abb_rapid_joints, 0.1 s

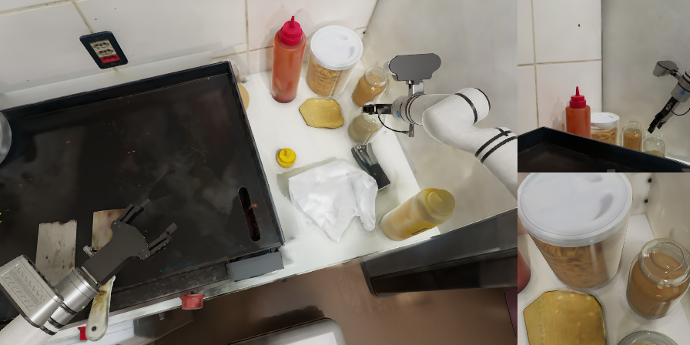R joints 66 65 -152 -44 -86 -46 206, 589 -373 147, 52 -9 -85, -18 -98 0, 52. L joints -8 -73 91 83 39 59 -98, 414 179 300, 53 -83 -15, -84 -54 0, 61. Camera 233 45 893, 34 -10 -94, -27 -96 0
T_ROB_R: MoveAbsJ [65.6,65.2,-152.1,-43.6,-85.9,-46.1,205.6], vmax, fine, tool0;
T_ROB_R: g_MoveTo 52.2;
T_ROB_L: MoveAbsJ [-8.1,-72.7,90.6,83.4,39.1,59.3,-97.6], vmax, fine, tool0;
T_ROB_L: g_MoveTo 61.4;

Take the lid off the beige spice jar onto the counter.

T_ROB_R: MoveAbsJ [65.6,66.9,-151.9,-41.2,-85.6,-45.7,204.5], vmax, fine, tool0;
T_ROB_R: g_MoveTo 25.4;
T_ROB_L: g_MoveTo 61.8;
